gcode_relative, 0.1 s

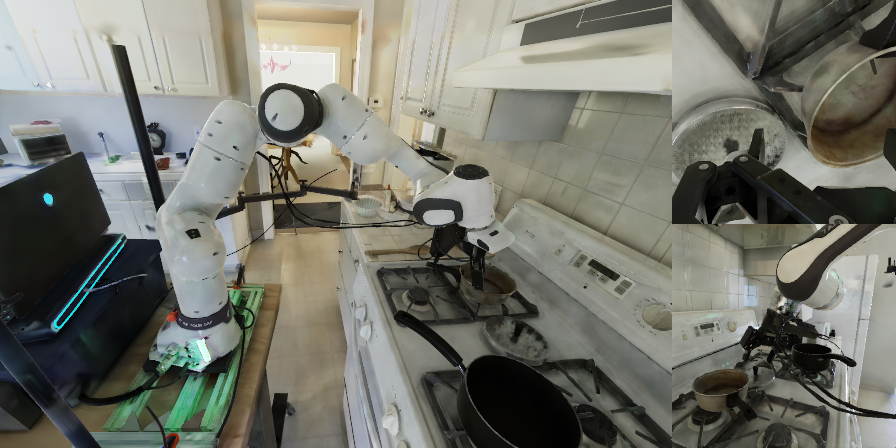R 735 92 131, 37 11 -92, 37 89 26, 86. Camera 306 -519 614, 2 88 -47, 100 -1 3

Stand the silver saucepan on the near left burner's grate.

G91 G1 X7.7 Y-0.3 Z-11.0 A0.0 B0.0 C0.4 S86.8
